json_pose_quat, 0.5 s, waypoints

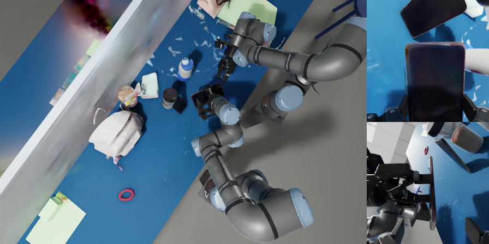R 322 -184 168, -18 92 -35, 43 -25 -87, 88. L 330 -85 144, 43 -25 -87, 76 -43 50, 78. Camera 268 218 1452, 7 -9 -99, -82 -57 0
{"right": {"position": [0.322, -0.184, 0.168], "rotation": [0.566, -0.788, -0.235, -0.054], "gripper": 0.088}, "left": {"position": [0.330, -0.085, 0.144], "rotation": [0.223, 0.836, 0.486, 0.126], "gripper": 0.078}}

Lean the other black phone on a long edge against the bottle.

{"right": {"position": [0.313, -0.143, 0.153], "rotation": [0.567, -0.787, -0.236, -0.055], "gripper": 0.041}, "left": {"gripper": 0.065}}
